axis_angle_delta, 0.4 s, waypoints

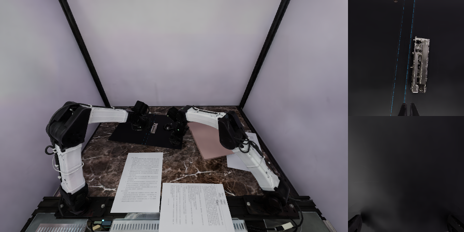R 367 -15 16, 7 15 -99, 88 -48 -1, 95. L 431 186 69, 52 -15 -84, -3 -99 16, 4. Camera -165 3 675, 76 0 -65, 0 -100 -1

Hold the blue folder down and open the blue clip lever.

right position: -1.0 -1.4 -2.6; rotation: -0.75 0.65 0.10 4.2; gripper: 9.6
left position: 0.0 -0.8 -0.8; rotation: 0.85 0.17 -0.50 9.3; gripper: 0.0
